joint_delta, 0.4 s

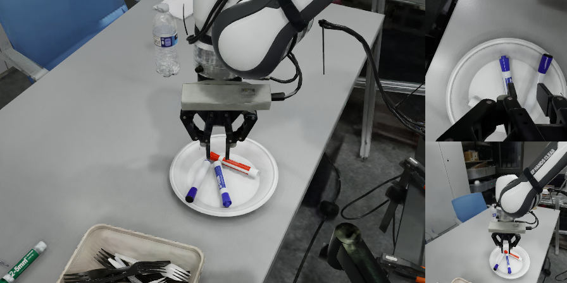R joints 0 19 5 -124 11 139 62, 550 81 129, -6 16 -99, 91 42 1, 31. Camera 309 618 732, 30 -65 -70, -91 -42 0

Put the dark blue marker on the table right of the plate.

R503644488590538562600501
